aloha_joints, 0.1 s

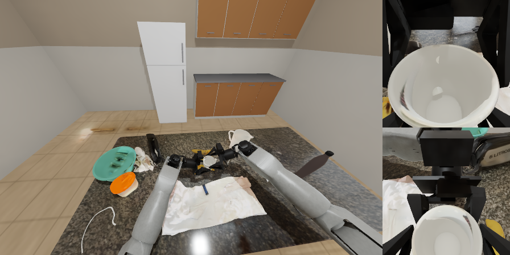R joints -22 -43 34 101 -21 -18 65, 508 -67 189, -4 88 -47, 100 5 0, 76. L joints 7 9 -17 -96 -7 16 73, 508 -60 141, 4 -95 -31, -100 -4 0, 64. Torso joints -275. Base. Camera 154 59 743, 77 -3 -64, -3 -100 1
[0.125, 0.159, -0.299, -1.673, -0.124, 0.275, 1.281, 0.72, -0.377, -0.747, 0.600, 1.770, -0.374, -0.312, 1.134, 0.84, -0.275, 0.000, 0.000, 0.000]

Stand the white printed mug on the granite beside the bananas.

[0.125, 0.161, -0.299, -1.666, -0.125, 0.275, 1.281, 0.64, -0.381, -0.746, 0.600, 1.770, -0.376, -0.312, 1.138, 0.97, -0.275, 0.000, 0.000, 0.000]
